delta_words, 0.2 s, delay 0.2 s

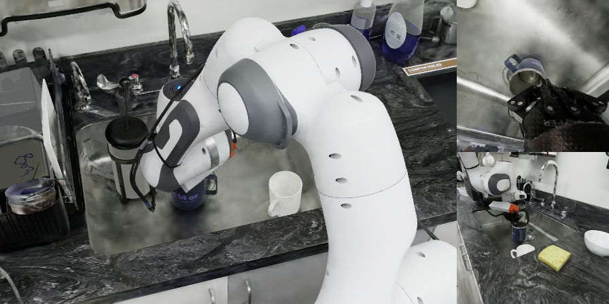R -122 1065 848, -11 99 12, -70 1 -71, 8. Camera 1001, 1 75 67, 100 -1 0

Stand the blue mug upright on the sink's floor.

R right 2 up 36 near 3 tipaway 0 close 8
